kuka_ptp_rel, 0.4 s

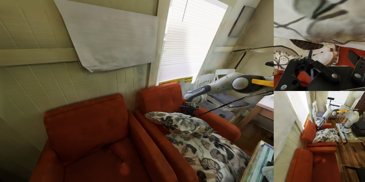R joints -29 72 8 -77 2 115 66, 496 -158 -213, -44 37 -82, 89 7 -45, 87. Camera 256 663 548, 73 -45 -52, -50 -86 3

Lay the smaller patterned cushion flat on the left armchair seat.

PTP_REL {A1 -0.73, A2 -1.11, A3 0.85, A4 -1.48, A5 0.70, A6 -0.14, A7 -0.19}
GRIP(87.7)
